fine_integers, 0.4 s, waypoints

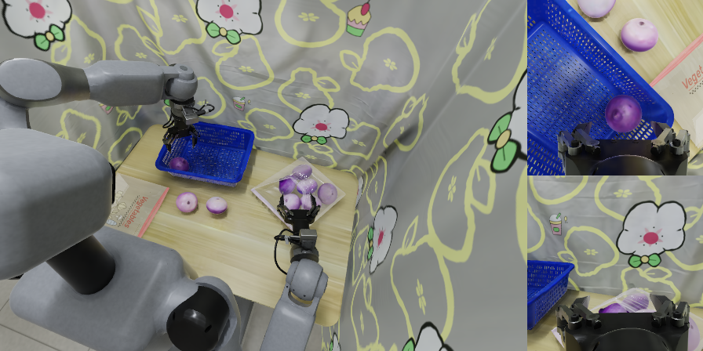R 419 -309 176, 92 29 -26, 31 -95 0, 88. L 486 155 142, -18 19 -97, -74 62 25, 87. Camera -10 -332 942, 51 16 -85, 31 -95 0
41862,-30868,17558,-23283,-3632,-17799,8780,48614,15496,14250,12736,-27557,-3739,8735

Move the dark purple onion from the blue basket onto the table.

41862,-30868,17558,-23283,-3632,-17799,8780,49276,16418,14044,12794,-27384,-4047,8762
